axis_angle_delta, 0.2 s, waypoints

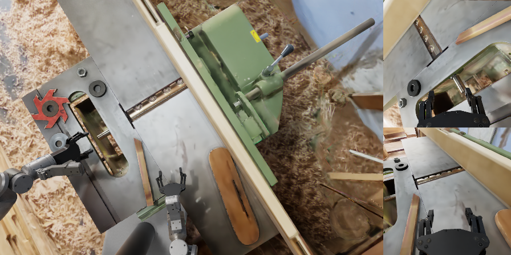R 454 -135 114, 88 31 -35, 33 -94 0, 65. L 501 183 99, 55 -48 -68, -83 -23 -51, 64. Camera 547 -196 1144, 8 2 -100, 19 -98 0

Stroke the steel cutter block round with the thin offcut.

right position: 0.9 -13.0 2.7; rotation: -0.47 -0.33 -0.82 1.3; gripper: 6.8
left position: 0.2 -9.6 -1.7; rotation: 0.66 -0.05 -0.75 36.6; gripper: 5.7
